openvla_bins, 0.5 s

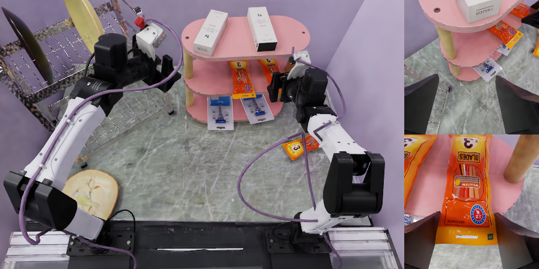R 265 -167 974, -24 -60 76, 97 -20 15, 73. L -96 -187 798, 66 -45 60, 73 59 -35, 79. Camera 958, 1 -52 -85

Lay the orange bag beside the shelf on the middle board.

128 129 129 127 129 129 111 130 129 129 127 128 128 235
